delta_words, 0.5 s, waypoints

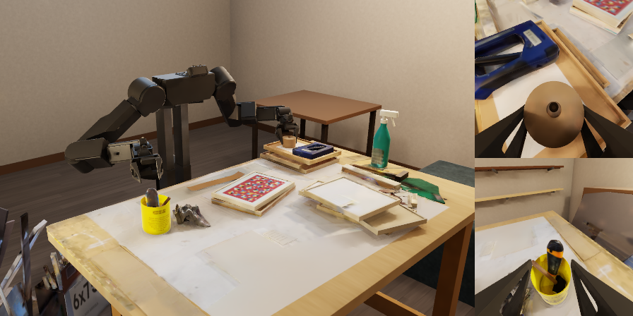R -304 617 1487, 31 27 -91, -95 7 -30, 62. L 262 727 2230, 12 71 -69, -99 1 -16, 68. Camera 806, 0 34 94, 100 0 0

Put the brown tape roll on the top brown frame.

R right 0 open 2 L right 1 down 3 tipaway 0 open 16
